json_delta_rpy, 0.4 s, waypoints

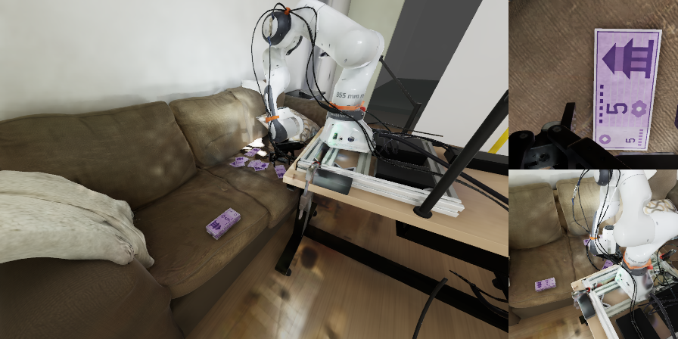R 258 -35 208, -9 -3 -100, 77 64 -9, 88. Camera -76 812 779, 44 -70 -56, -85 -53 0

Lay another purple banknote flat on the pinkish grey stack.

{"arm": {"position": {"x": 3.2, "y": -0.8, "z": -33.7}, "rotation": {"roll": -0.5, "pitch": -2.0, "yaw": -0.3}}}
